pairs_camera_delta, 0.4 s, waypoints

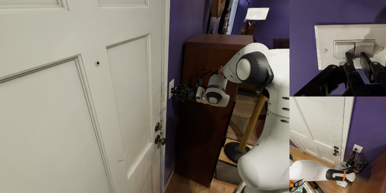R 199 -42 1064, -87 -21 45, 5 87 49, 21. Camera 609, -4 -86 -50

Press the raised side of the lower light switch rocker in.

position x=+22 y=+5 z=-13 rotation rx=+0.5 ry=+0.1 rz=+0.5 grip=+13
